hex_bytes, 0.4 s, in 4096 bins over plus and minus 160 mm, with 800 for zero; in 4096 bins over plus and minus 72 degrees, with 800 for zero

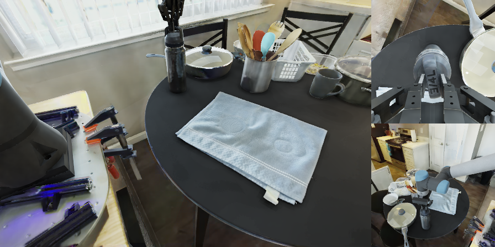R -52 203 750, 1 100 1, 53 -1 85, 23. Camera 484, -2 69 72, 100 4 0

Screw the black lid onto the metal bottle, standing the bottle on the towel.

8018068017FD802BB9BAC
